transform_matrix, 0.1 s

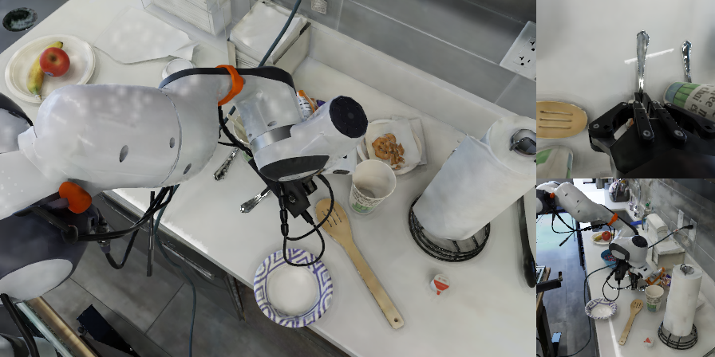R 625 -134 19, -3 31 -95, 13 94 31, 13. Camera 269 -390 862, 35 30 -89, 64 -77 0
matrix: -0.991 0.134 -0.028 0.625 0.119 0.942 0.313 -0.134 0.068 0.306 -0.949 0.019; gripper: 0.013

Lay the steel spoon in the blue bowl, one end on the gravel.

matrix: -0.990 0.140 -0.024 0.631 0.125 0.941 0.313 -0.134 0.066 0.307 -0.949 0.014; gripper: 0.000
